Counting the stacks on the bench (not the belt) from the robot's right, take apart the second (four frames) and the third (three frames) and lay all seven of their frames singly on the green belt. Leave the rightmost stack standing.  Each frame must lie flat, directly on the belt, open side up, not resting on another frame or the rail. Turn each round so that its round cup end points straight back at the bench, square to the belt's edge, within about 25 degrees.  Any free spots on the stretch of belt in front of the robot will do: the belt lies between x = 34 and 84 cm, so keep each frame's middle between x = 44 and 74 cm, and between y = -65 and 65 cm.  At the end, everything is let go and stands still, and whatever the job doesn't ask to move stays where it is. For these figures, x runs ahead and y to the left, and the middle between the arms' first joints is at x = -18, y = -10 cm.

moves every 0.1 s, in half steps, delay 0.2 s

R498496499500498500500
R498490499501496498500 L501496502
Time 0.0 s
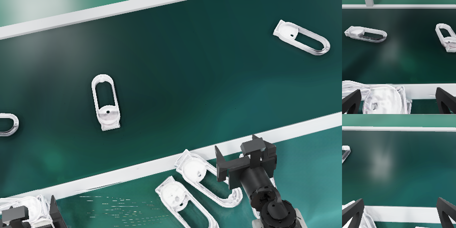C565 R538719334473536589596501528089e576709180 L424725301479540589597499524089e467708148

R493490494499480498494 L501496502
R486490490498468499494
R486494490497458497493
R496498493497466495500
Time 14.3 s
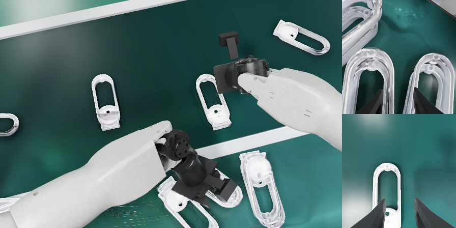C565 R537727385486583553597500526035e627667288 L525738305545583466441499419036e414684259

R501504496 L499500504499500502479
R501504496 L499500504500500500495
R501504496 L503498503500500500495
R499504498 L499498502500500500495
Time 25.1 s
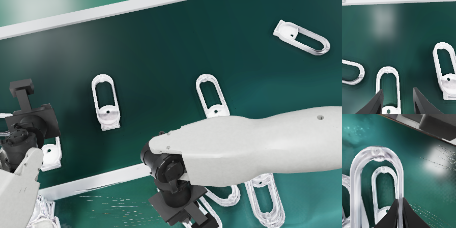C565 R511722291522592467417500445006e607653310 L425716353487567573599500517035e398698212

R609500627492602498495e623466427 L553490473505552503500
R610502629490610499495e616468421 L554484475505552503500
R616506632490616499495e607470419 L556486478505552503500
R615506634490620499495e596472420 L564490476504554501500
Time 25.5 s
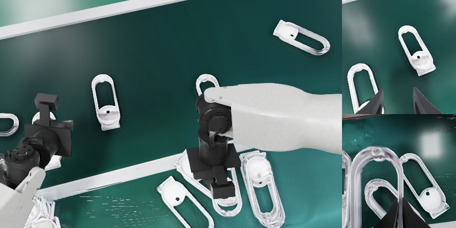C565 R526721309502589455400499495006e625647301 L439719346515567573598499481035e384687209

R610506631492618500495e582474425 L565494472502554501500
R596508621496610499495 L562490477503552503500e471454532
R578510604498598499495 L561486479503552503500
R556506594498592499495 L563488480501554504500
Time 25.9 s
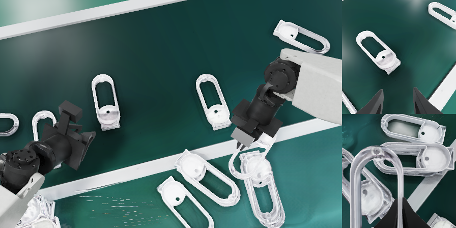C565 R544721334467587463425500566006e641642289 L455718340543565563583499445035e377678212

R542504590498590499495 L562488484501552504500
R538502591501590496495 L564488484500552506500
R532504589499590496495 L573488482499552504500
R525510583497590495495e499526489 L576486481500554506500
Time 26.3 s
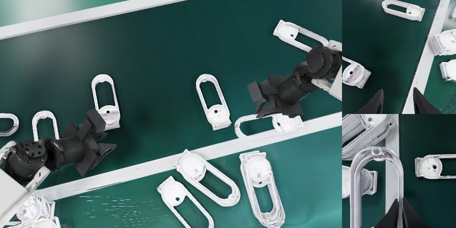C565 R554722354451587492484500599006e647639281 L468718333561567542556500417035e375672221

R518516581498592493495e486542498 L575488483500554508500
R509542581494600492495 L576488481502554509500
R500566577488604493495 L575488483502554509500e540494581
R494590575486604492495e427604532 L578490479501554511500e546494583
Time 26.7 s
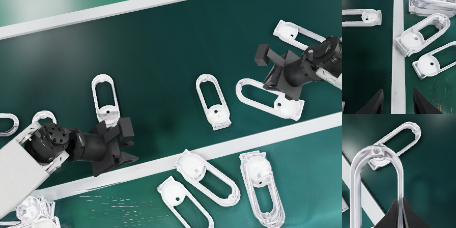C565 R560720373457588523543498590006e647642280 L482718327569571514521499402035e378669234

R491606578486608492495e405620537 L580492478503554511500
R491618572485598494495e396618539 L581492474505556512500
R490632560483592493495e391614537 L578490479507556512500
R488630536485568496495e405594530 L573494484507550512500
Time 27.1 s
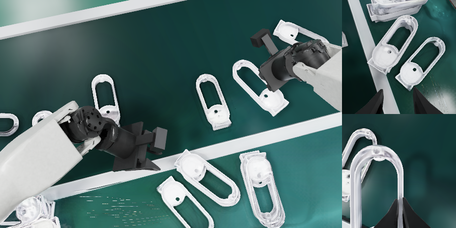C565 R560729386474589537581499559006e639654283 L496718321564576488482499402035e386667250

R483618516486544498495e423570523 L569500483505546512500
R480586499492518500495e453538514 L554506485506536508500
R486546498 L540514490505526505500e544508530
R501514504 L520510495501514502500e527512514
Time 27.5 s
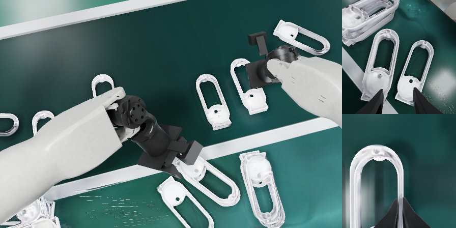C565 R560748392490592537596500527006e627666288 L509718316551581472450500413035e397664264

R503500513 L509514498499506502500
R498502506502502501518 L503508497
R497500503502502501518e500492508
R497500503500500500515e500490508
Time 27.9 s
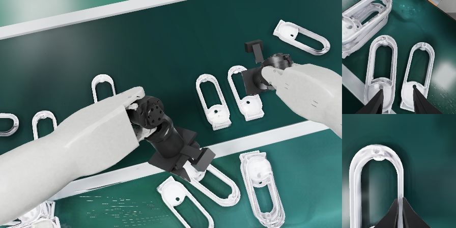C565 R559753392490592537597500526007e625668289 L513720315546583468443501418035e402665267

R499496504
R502492509
hold
R499504498
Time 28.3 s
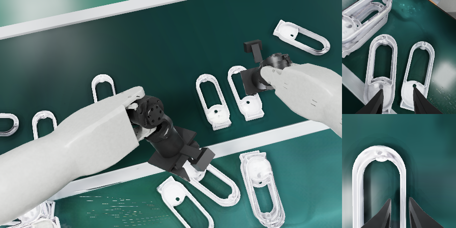C565 R558753392490592537597500526022e625667289 L513720315546583468442501418035e402665267

hold
hold
hold
hold
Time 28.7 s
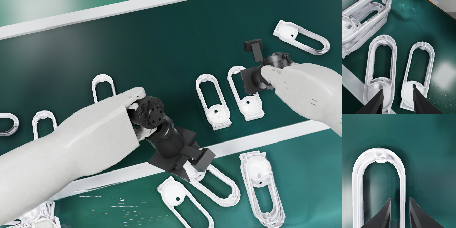C565 R559753392490592537597500526022e625667289 L513720315546583468442500418035e402665267

hold
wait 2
R500490500500500500505 L517522492500502500500
R500478500502500501505 L533544484500504500500
R503442497506500502508 L548570476500508500500
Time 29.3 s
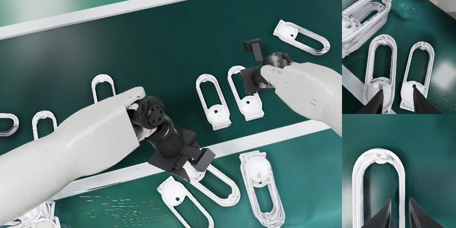C565 R559752393490592537597500526023e625667289 L513721315546583468442500418035e403666268

R505410491510500503506 L554584469500508500500
R510392486519500505508 L539578479
R515396481526500505506 L524566488499502498500
R517434476518500503500e553458473 L511544499e522530487
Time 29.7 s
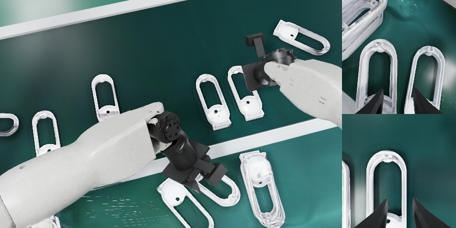C565 R558741391488590542597500526032e630663288 L521734311543584466438500421035e409671268

R514468477510500501500 L501528504e514524487
R507490489 L503508503500500500465
R503494497 L502502499500502500465
L502498501500500500479
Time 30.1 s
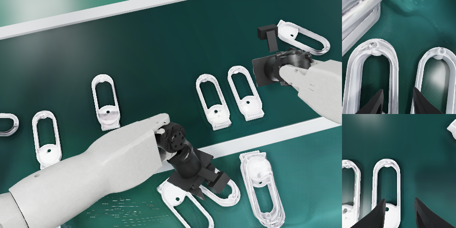C565 R561728389487584552597499525036e639656283 L523743310544583466438500421028e413676266

L499498502500500500495
L499498502500500500495
L499498502500500500495
L497490497
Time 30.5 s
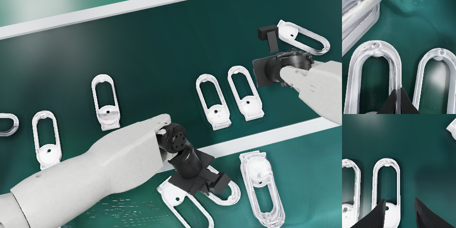C565 R560728388487584553597499526036e639656283 L523743310544583465438500422005e413677266

L493484494
L490464489
L487448486
L489438493
L492440500
L496464501
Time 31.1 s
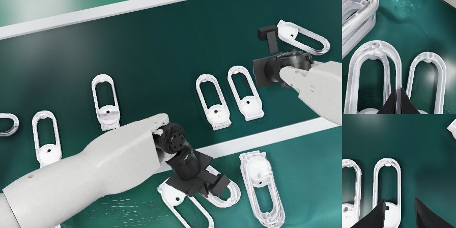C565 R560728388487584552597499526036e639656283 L522736308543583465438499422005e410675266

L498486499
Le500508494
Le500508492
hold
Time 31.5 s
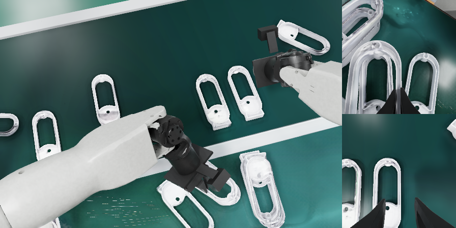C565 R560728388487584552597499526036e639656283 L521730308543583466438500422005e408672267

hold
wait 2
R499490498500498500500 L499472502501498498495
R497478497500496500500 L497444505501494498495
R489478487502480501500 L487444517498480493495
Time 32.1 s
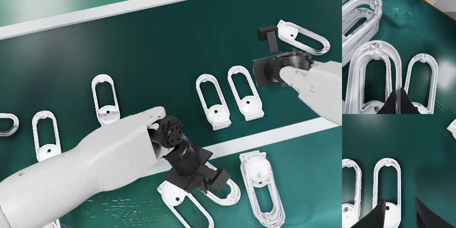C565 R560728388486584552597499526036e639655283 L521730308544583465438500421006e408673266

R483482477502468501500 L479460532496468491495
R477488461504450501500 L463486544493452486495
R469498444504436501500 L454506548490440483495
R464500432504424501500 L444516547489434480495
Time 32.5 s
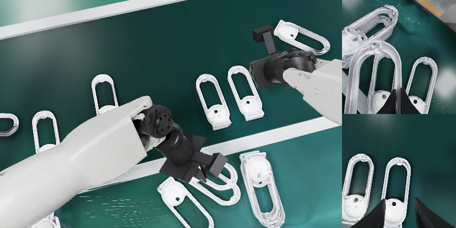C565 R556724385476583550590501543036e642653281 L519718313554580473452502412006e403672262

R462496432504420501500 L442514545491434481495
R454490432504414501500 L442510545494434482495e478556403
R447488428504406501500 L442508547498434485495e491560402
R446490423504402501500 L438510547499428487495e498560400
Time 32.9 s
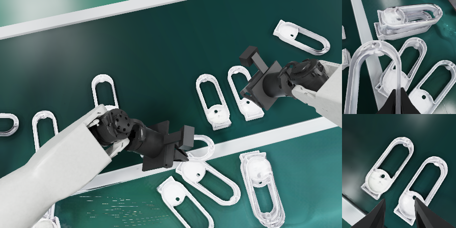C565 R548725371453582533559502581036e645648280 L508720325570571498497501400006e396680247

R446492423504400501500 L432512546499424487495e507562398
R443492427502402501500 L419514547498420491495e516562403
R438490430502408501500e453524543 L407514552499416496495e529564406
R436490437504414499500e446530546 L402512550496416499495e546566419
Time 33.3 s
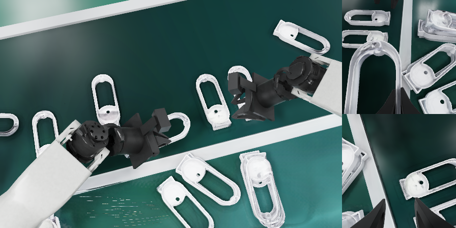C565 R538725355442581498499502600036e643646284 L498719336569565530538502408006e396689233

R439498434504416499500 L400512548494414500495e564568430
R444508423502414494500 L403516546489416501495e587572447
R440498432505416497500 L409520540487422501495e587560469
R436490437509416498500 L416538535485428500495
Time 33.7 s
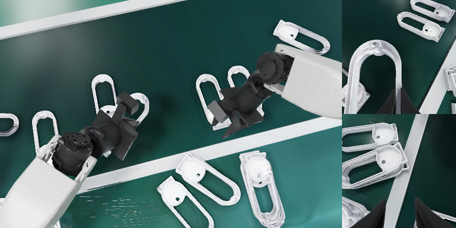C565 R529724340455582465440501580036e633650293 L478719348543566561580503440006e402698221

R439490436511416499500 L415552537484430500495
R438492432511414499500e422520545 L399574543479428501495
R439496428511412499500e420516545 L388586549477426500495e586526533
R437498425512412501500 L420598536481440495495
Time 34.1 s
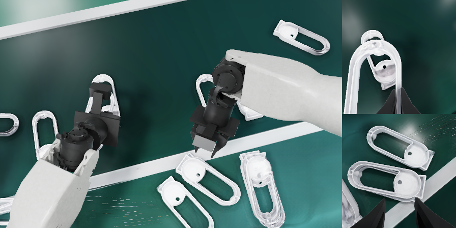C565 R519724327484586451405501532036e620653302 L460725355510572568599501484006e415706219

R439498426514414502500 L451596528486456492495
R443500435513420506500 L477578515493476496495
R446506440512424507500e425484540 L494560509497488497495e501496511
R459518452509440505500e439480533 L493542502e480492507
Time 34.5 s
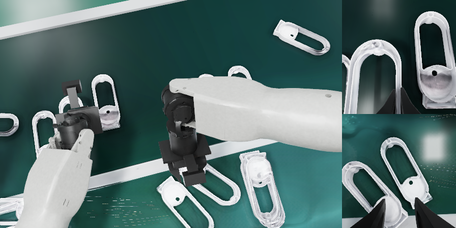C565 R509725312513589457404501472036e606656309 L442743362486580558597501523006e428710224

R468520466507454504500 L489530503
R475510487507474506500 L488514505
R489512493503488503500 L497506505
R501508498e494488507 L501502504502500501518
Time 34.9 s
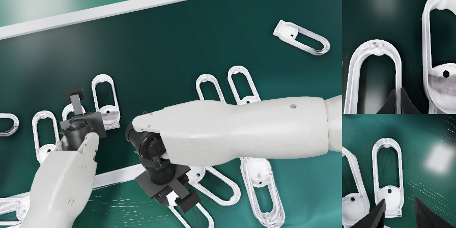C565 R502728303524592470422500438036e595655314 L442752362484581556597501526006e428710225

R501504498e494486509 L499500504502500501518e489496503
R501498504 L501498502500500500514e489496503
R494492509 L498498501
R497496505 L497498503
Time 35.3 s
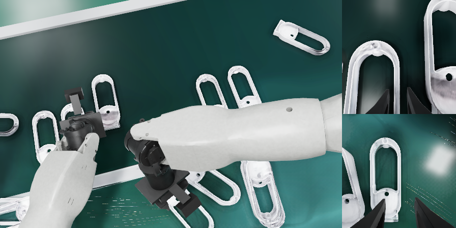C565 R502731302525592470424500436036e594654315 L442753362484581557597501526021e427709226

hold
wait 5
R512522487 L499490498500500500505
R522544473 L499478498501500498505
R531570461 L492444492506500500508
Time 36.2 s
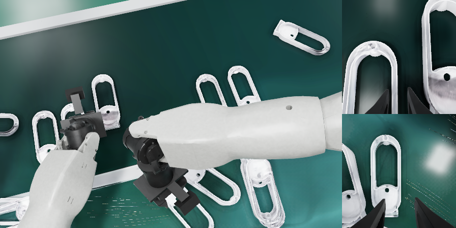C565 R502730303524593472424500435036e594655315 L442753363485581557597501525023e426709226

R540588451 L489414487510500503506
R530584465 L478400475517500505508
R519572476 L472404466523502506505e446494448
R508548492e502540476 L474436464519502507500e446492453
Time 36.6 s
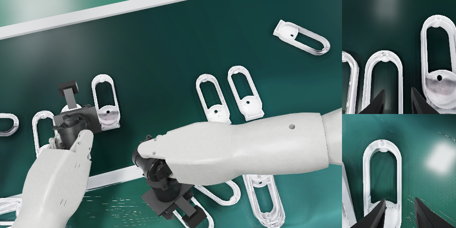C565 R506742297524593473424501435036e597661311 L440740362484578561597500526032e424709224

R502526499e499530481 L474466472511500505500
R499512496498500499465 L489490487
R502508494499498498465 L502500492
R501502498498500499479 L505500497
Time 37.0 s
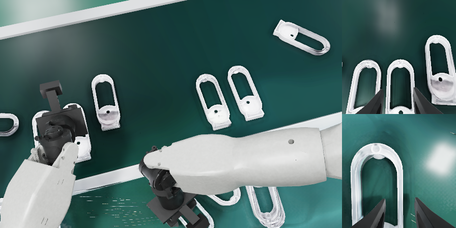C565 R508750295524593472424500436029e598667307 L435727357481570569596500526035e416707217

R501502498500500500495 L504500499
R502502499500500500495
R501502498500500500495
R497494495
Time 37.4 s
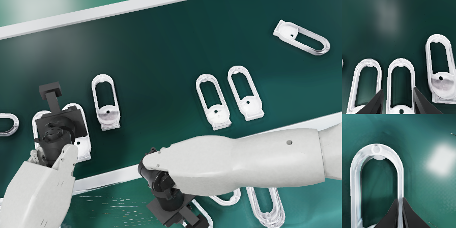C565 R508751295525593472424501435006e597667307 L435727356481570569596500526035e416708216

R492486492
R485460488
R477436484
R478416488
R484410498 Le487494501
R491426504 Le487494503
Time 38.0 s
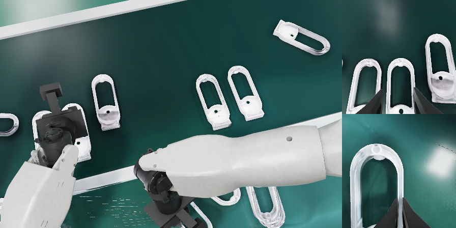C565 R506743292526592471424501435006e597665309 L435727356481570569597500526035e416708216

R497446505
R501476504 L493496502
R503494503e500486506 L495496503
R504500499e501490504
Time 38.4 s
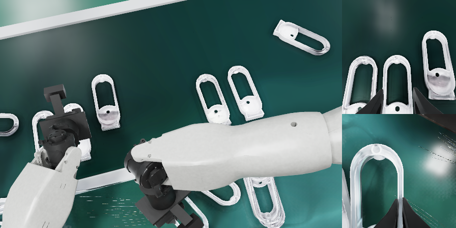C565 R503730292525593472424500435006e596659312 L437728356483570569597499525035e415707216

hold
R497496505
R499498504
hold
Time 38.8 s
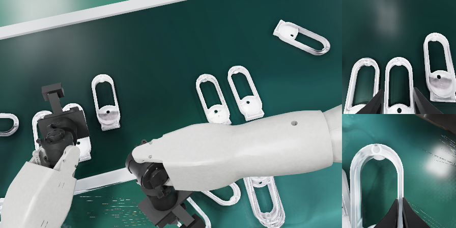C565 R504730291526592472424501435006e596657313 L436728356482570569597500526035e415707216

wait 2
R503482503500504500495 L501478498
R506466508500506500495 L502458499500502500500
R524466527499522502495 L512458495502512501500
R539476548502538501495 L513468491504520501500
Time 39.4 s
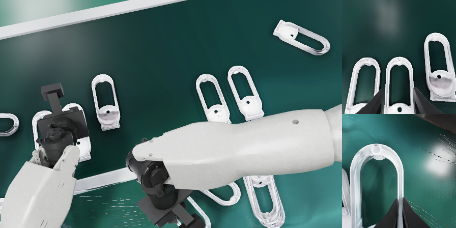C565 R504728291525592471423501436006e598656313 L436726356482570569597500526035e414707216

R570492571501562498495 L516488479503532503500
R590502590499578498495 L520500470503540503500e399446477
R603504604499592498495 L524502465503546505500e383428479
R612504615501600498495e625472428 L526496466503552503500e382416485
